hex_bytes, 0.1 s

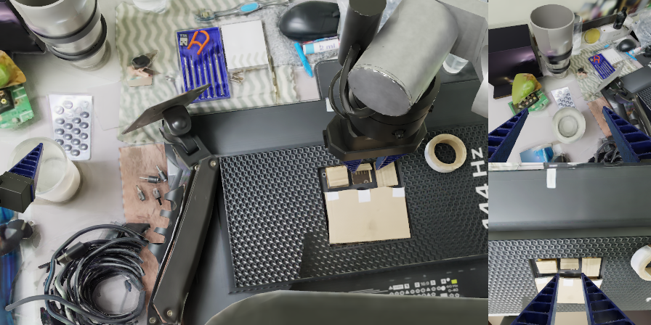R 168 815 199, 1 99 -11, 99 0 13, 32. L -286 673 198, 25 61 75, 96 -3 -29, 103. Camera 896, 0 97 24, 100 0 0

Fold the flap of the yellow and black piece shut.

81780A7F480689B80BB64800800800800800800000
